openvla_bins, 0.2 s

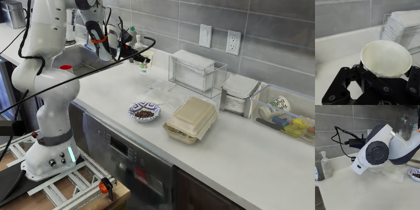R -59 -262 1572, 85 20 48, 35 47 -81, 80. Camera 688, 0 -86 -50

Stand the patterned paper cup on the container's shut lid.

142 132 94 128 141 139 229
